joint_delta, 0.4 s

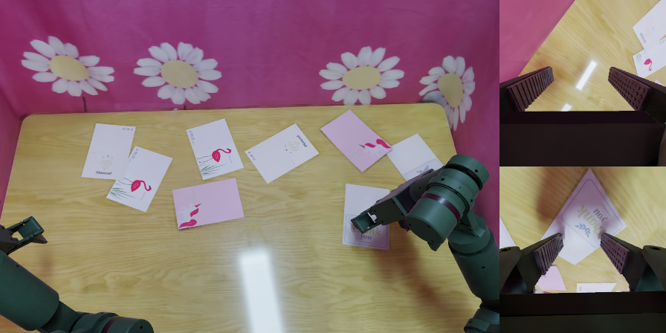R joints -79 98 -135 127 -3 -126 14, 385 -244 28, 22 12 -97, -50 87 0, 61. L joints -113 -121 93 -140 49 140 -3, 339 426 100, 26 0 -97, 58 -80 16, 85. Camera 54 36 929, 46 -4 -89, -10 -100 0

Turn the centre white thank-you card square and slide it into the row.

R520512500521505458505499
